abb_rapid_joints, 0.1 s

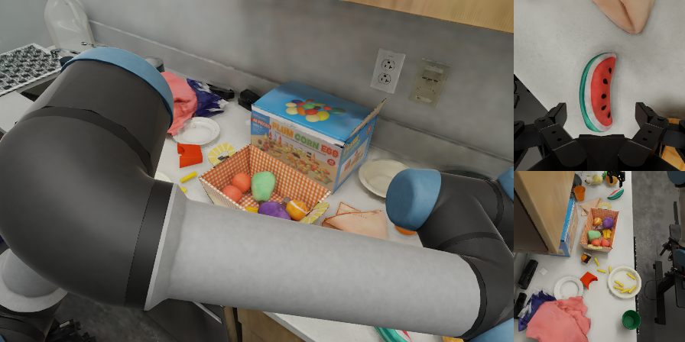R joints -234 -55 73 -95 -88 -100, 503 -451 93, -9 20 -98, 71 -68 -21, 80. Camera 105 -404 672, 60 43 -68, 58 -82 0
MoveAbsJ [-234.2,-55.1,73.1,-95.3,-87.7,-100.1], vmax, fine, tool0;
g_MoveTo 79.9;

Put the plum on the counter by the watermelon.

MoveAbsJ [-234.2,-55.5,72.8,-94.9,-87.7,-100.1], vmax, fine, tool0;
g_MoveTo 80.3;
